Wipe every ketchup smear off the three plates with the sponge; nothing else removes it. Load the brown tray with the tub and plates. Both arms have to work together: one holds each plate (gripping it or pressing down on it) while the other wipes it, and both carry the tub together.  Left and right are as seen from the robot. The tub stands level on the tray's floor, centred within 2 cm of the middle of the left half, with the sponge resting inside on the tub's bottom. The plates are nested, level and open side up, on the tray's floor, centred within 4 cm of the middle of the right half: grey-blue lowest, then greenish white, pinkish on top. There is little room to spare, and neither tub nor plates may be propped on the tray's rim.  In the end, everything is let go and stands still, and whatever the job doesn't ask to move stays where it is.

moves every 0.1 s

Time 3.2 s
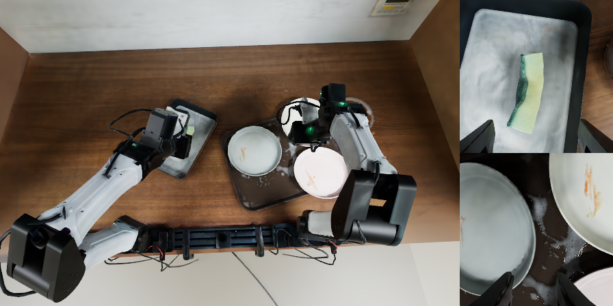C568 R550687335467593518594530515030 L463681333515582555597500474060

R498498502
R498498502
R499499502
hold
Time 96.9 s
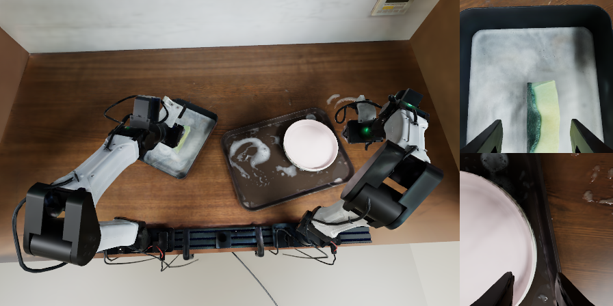C568 R594688341484593532598513512029 L458687344525582551590499456049

R508483504503500495500
R508484503503500496500
R508484503503500496500
R508484503503500496500
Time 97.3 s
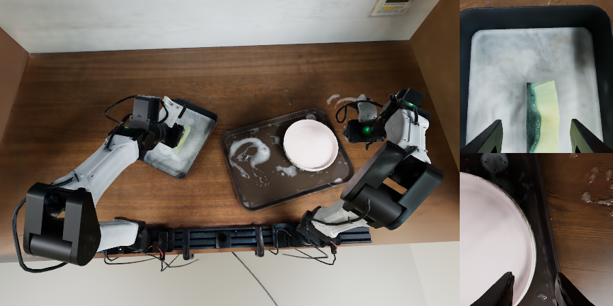C568 R595686341484593533599512512029 L458687344526582551590499456049

R507487503503500496500
R504492502502500497500
R502498500
hold
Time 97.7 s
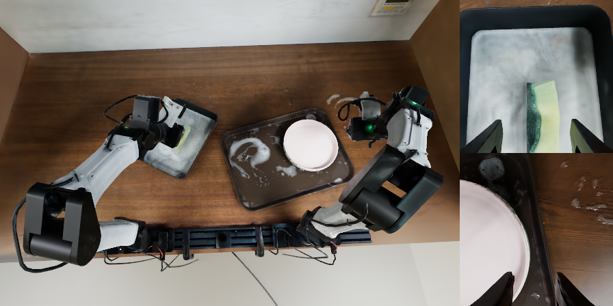C568 R596684341487593535599509512029 L458687344526582551590499456049

hold
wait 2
R494511505500497500500
R489521510500493500500
R486536510499491501500
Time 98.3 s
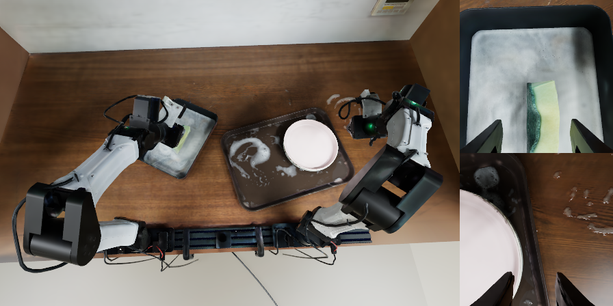C568 R598683345490591539599505515029 L458687344526582551590499456049

R480552505495489503500
R479553497493491505500
R481549494493490505500
R484543494495489504500
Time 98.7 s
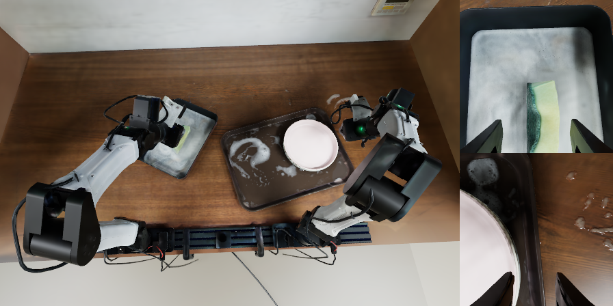C568 R596694347488592537597504523029 L458687344526582551590499456049

R484539494495487504500
R483535492494486505500
R487526494496489505500
R491520496497493505500
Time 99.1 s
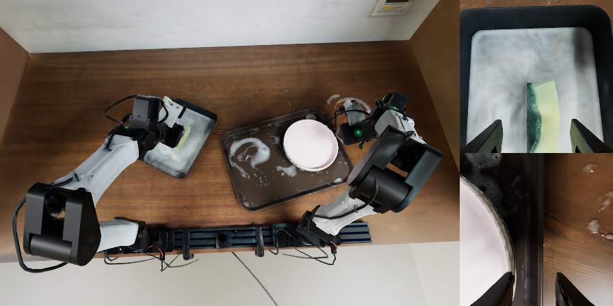C568 R595700346485593533595504532029 L458687344526582551590499456049

R495517499498496505500
R499517501498497505500
R501513502498498505500
R501510501498499505500
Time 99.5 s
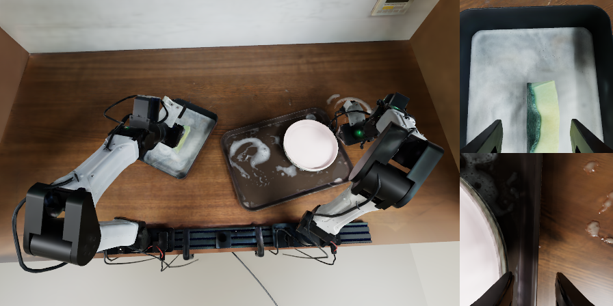C568 R597701347483593532594505534029 L458687344526582551590499456049

R496508500498499505500
R492508499499499505500
R491501498498499505500
R491492498498499505500
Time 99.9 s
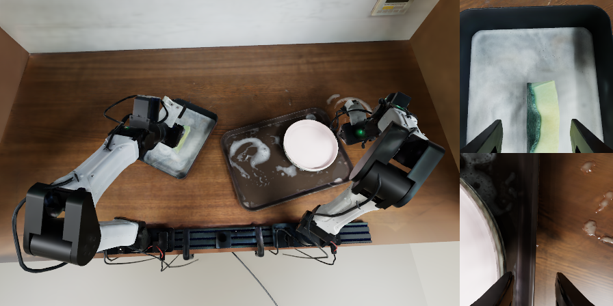C568 R597700346482593531594507534029 L458687344526582551590499456049

R493477500499499504500
R495465504
R497455506503499501500
R498452507504499500500
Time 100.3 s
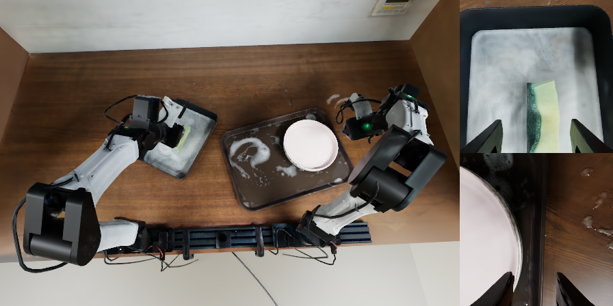C568 R596689346481594528594509534029 L458687344526582551590499456049

R497469506504499501500
R496486505503499501500
R494499502501499503500
R493501500500499503500
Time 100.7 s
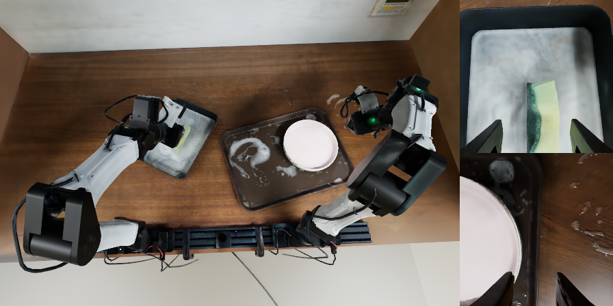C568 R597684347482593530594507534029 L458687344526582551590499456049

R493501501501499503500
R494501501501499503500
R494501501
R495501500
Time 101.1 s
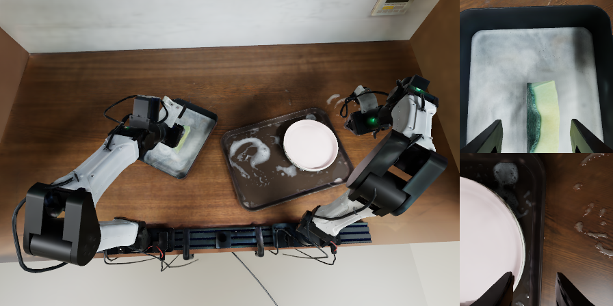C568 R596683347480593531593508535029 L458687344526582551590499456049

R496502500
R498502499
R499502498
R499503498
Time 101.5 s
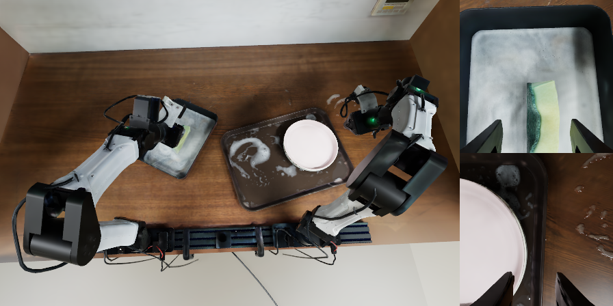C568 R595683347479593531593509535029 L458687344526582551590499456049

R499503498
R499502498
R499502498
R499502498
R499502499
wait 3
R495512497
R491523494499501500500
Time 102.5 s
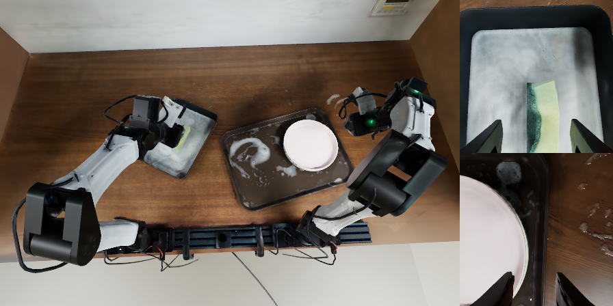C568 R595686346479593531593510535029 L458687344526582551590499456049

R490533494
R490536496500502499500
R493524499
R495521498499503500500
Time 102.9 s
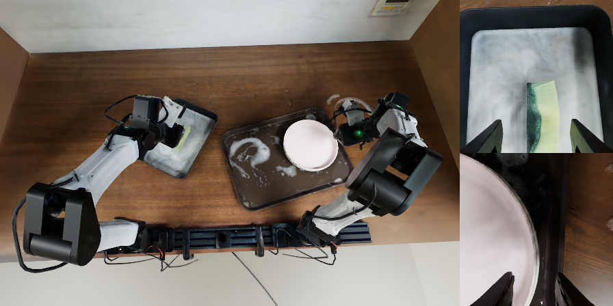C568 R592697344479593531593510535029 L458687344526582551590499456049

R499521502500503499500
R500520501499503500500
R499517499497503501500
R502514501497502501500
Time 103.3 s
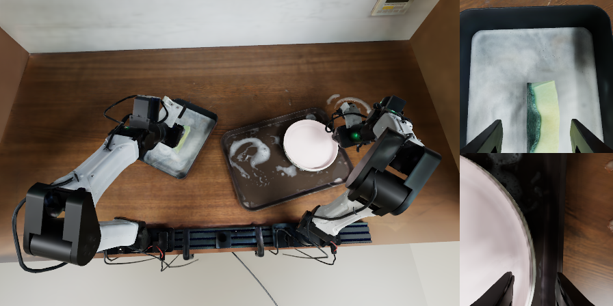C568 R592700345480592534594508533029 L458687344526582551590499456049

R505512502497502500500
R510513503497502500500
R514512505
R515508507
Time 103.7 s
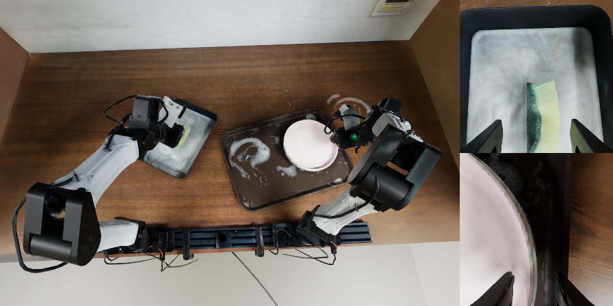C568 R592703344478593531594511533029 L458687344526582551590499456049

R517501509
R515497509
R511498507
R508491505
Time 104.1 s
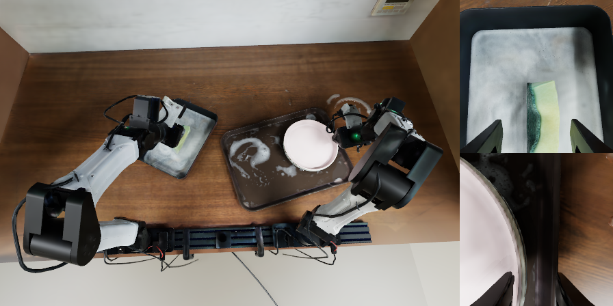C568 R593703345479593531594511532029 L458687344526582551590499456049

R508482505
R510467507
R512455510503501496500
R513446512505501495500
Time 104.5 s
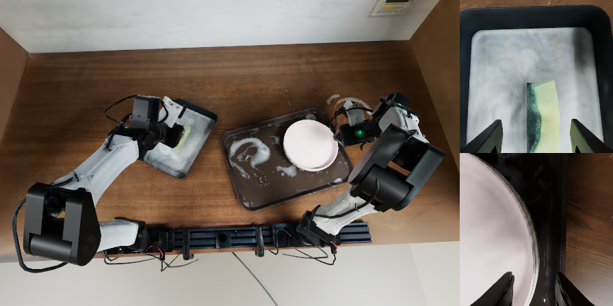C568 R592696343476593527594515532029 L458687344526582551590499456049

R513443513506501495500
R512459511505501495500
R512476510505501495500
R509488507503501497500
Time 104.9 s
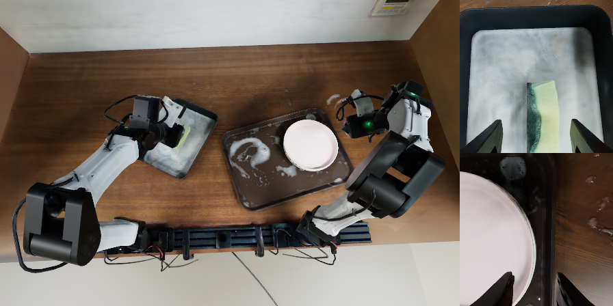C568 R593686345478593530594512532029 L458687344526582551590499456049

R508491505502501497500
R508490506502501497500
R508490506502501497500
R508492505502501497500
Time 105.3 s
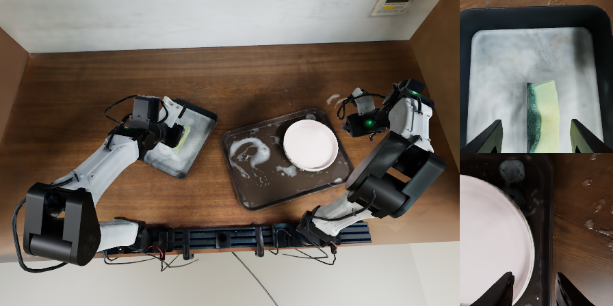C568 R594685346479593531594511532029 L458687344526582551590499456049

R506496502
R504498500
R503498501
R502498501
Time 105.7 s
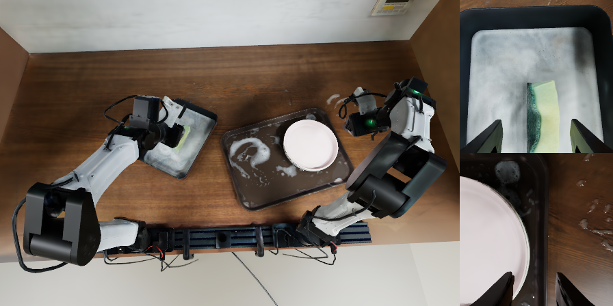C568 R595684346480593531594509532029 L458687344526582551590499456049

hold
hold
hold
R495511499
R490523498500499500500
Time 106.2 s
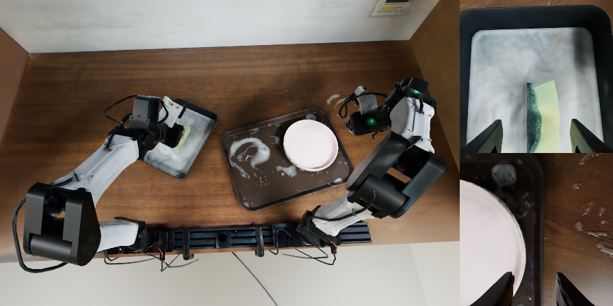C568 R596684347482592534595507532029 L458687344526582551590499456049

R486538495
R483549490496498503500
R483540491495498504500
R484539491494498504500
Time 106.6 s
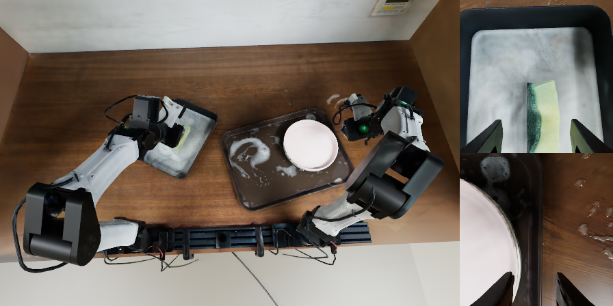C568 R595692347484592536595504532029 L458687344526582551590499456049

R486541493495498504500
R485541491493498505500
R485537489492497506500
R489528492494497505500
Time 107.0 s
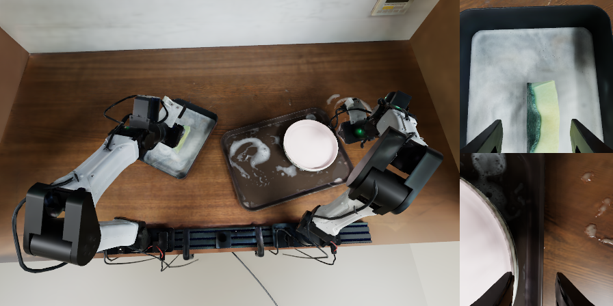C568 R595697347483592535594505533029 L458687344526582551590499456049

R492524494495498504500
R496523495495498504500
R500523496495498504500
R501519498496497503500
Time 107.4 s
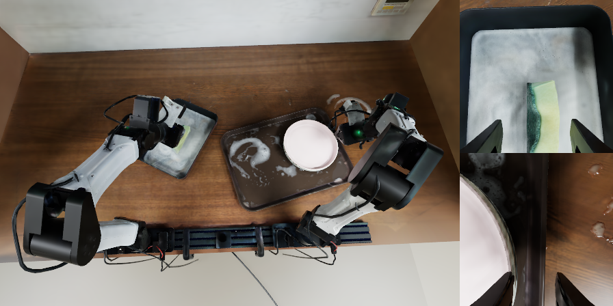C568 R595701347482593533594507533029 L458687344526582551590499456049

R503512500498498502500
R499509499498498502500
R495510498498498503500
R494502497497498503500
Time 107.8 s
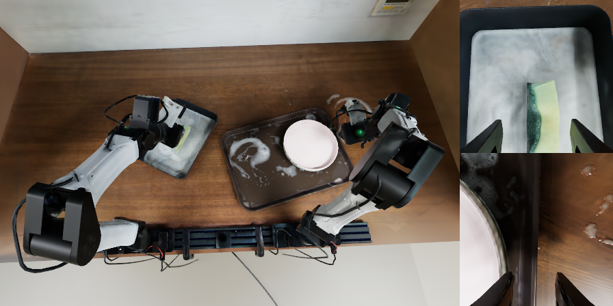C568 R596700347482593533594506534029 L458687344526582551590499456049

R494493497497499503500
R496478500
R497467502
R499457504
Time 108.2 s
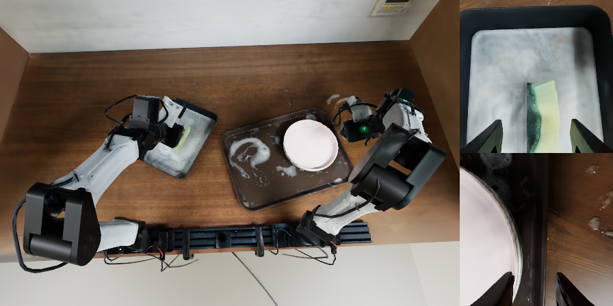C568 R595693346479593529594510533029 L458687344526582551590499456049

R500454505503499499500
R499471504
R498488503
R496500501
